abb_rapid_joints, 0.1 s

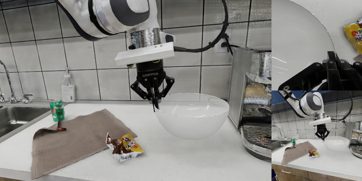R joints -2 4 -28 -130 -7 137 -28, 457 -293 150, 0 -13 -99, 1 99 -13, 3. Camera -10 -343 333, 94 22 -26, 21 -98 -6
MoveAbsJ [-2.4,3.6,-28.3,-129.8,-6.9,136.7,-27.6], vmax, fine, tool0;
g_MoveTo 3.4;

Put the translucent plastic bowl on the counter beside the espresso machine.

MoveAbsJ [-4.9,10.8,-28.2,-125.9,-0.9,139.6,-33.6], vmax, fine, tool0;
g_MoveTo 0.0;
